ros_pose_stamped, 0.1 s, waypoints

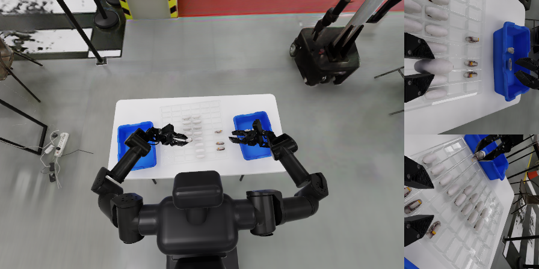R 450 -225 158, 34 78 -52, 81 -52 -26, 40. L 438 62 141, 3 -77 -64, -100 -5 1, 22. Camera 6 -22 1328, 37 -2 -93, -5 -100 0
right_pose: {position: {x: 0.4505, y: -0.2250, z: 0.1576}, orientation: {x: -0.794, y: -0.361, z: -0.362, w: 0.328}}
right_gripper: {position: 0.0400}
left_pose: {position: {x: 0.4379, y: 0.0619, z: 0.1413}, orientation: {x: 0.657, y: -0.622, z: 0.304, w: 0.298}}
left_gripper: {position: 0.0221}

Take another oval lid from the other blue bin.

right_pose: {position: {x: 0.4637, y: -0.2610, z: 0.1571}, orientation: {x: -0.830, y: -0.336, z: -0.340, w: 0.287}}
right_gripper: {position: 0.0407}
left_pose: {position: {x: 0.4496, y: 0.0597, z: 0.1410}, orientation: {x: 0.668, y: -0.641, z: 0.271, w: 0.263}}
left_gripper: {position: 0.0000}
